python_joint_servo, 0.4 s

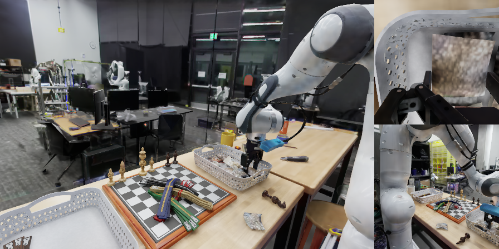R joints -9 7 -25 -136 5 142 -31, 415 -285 32, -2 -1 -100, 11 99 -2, 70. Camera 58 498 443, 70 -67 -24, -68 -73 6
arm.servo_j([-0.152, 0.117, -0.437, -2.371, 0.080, 2.480, -0.543])
arm.gripper.move(0.070)

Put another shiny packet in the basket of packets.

arm.servo_j([-0.160, 0.095, -0.429, -2.372, 0.108, 2.475, -0.563])
arm.gripper.move(0.073)
